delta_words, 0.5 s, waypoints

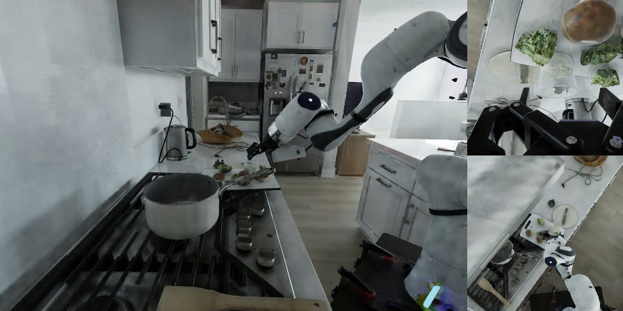R 106 281 891, -33 71 62, -88 1 -48, 87. Camera 421, 1 30 95, 100 -2 0

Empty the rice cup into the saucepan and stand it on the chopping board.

R left 26 down 53 away 47 tipaway 1 ccw 6 tipleft 2 close 12
